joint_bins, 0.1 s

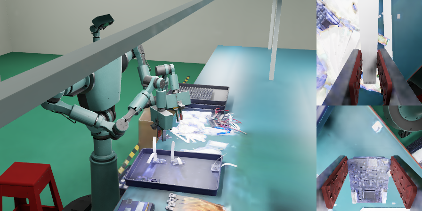R joints 152 -111 34 73 46 -119 24, 377 -73 63, 1 0 -100, -76 65 -1, 40. L joints -112 -105 140 -119 -5 125 -14, 406 150 80, 25 -22 -94, -67 -74 -1, 13. Camera 942 -1678 852, -32 88 -34, 94 34 0

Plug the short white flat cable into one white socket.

128 128 128 128 128 128 128 0 133 130 135 120 135 122 126 32
